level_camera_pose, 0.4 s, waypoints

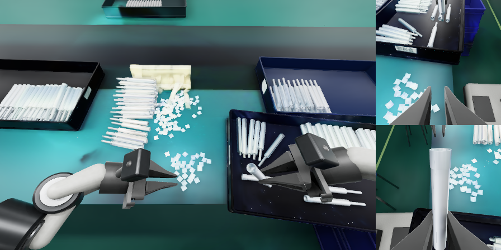R 158 322 73, -81 59 -3, 0 5 100, 14. L -32 348 72, 91 42 5, 5 0 -100, 15. Camera 488, 1 85 52, 100 -1 0
R539580268419559497500505600014 L492587268591542505505500400015

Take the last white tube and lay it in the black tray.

R552587268454589500506503600000 L483585267590543505506500400014
